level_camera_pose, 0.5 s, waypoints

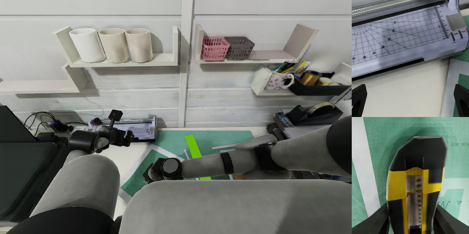R -71 636 207, 1 100 0, -86 1 51, 41. L -244 514 383, 17 75 64, 97 -1 -24, 90. Base. Camera 656, 0 71 70, 100 0 0
R482659302501600500414501551041 L439628346517575564597499476090 B500500500

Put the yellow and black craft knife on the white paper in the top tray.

R487647302499600499412499547000 L439628346517575564597499475089 B500500501
